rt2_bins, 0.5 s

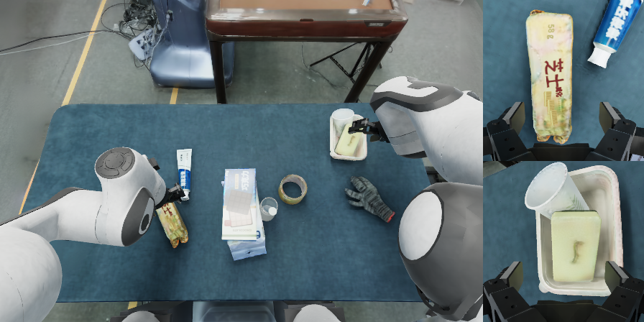R 562 -449 141, 33 24 -91, -21 -93 -32, 78. L 349 175 125, -1 0 -100, 46 -89 0, 72. Camera 164 -47 875, 40 -1 -92, -3 -100 0

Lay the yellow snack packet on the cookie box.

0 131 119 117 128 128 128 20 129 136 120 128 128 128 40
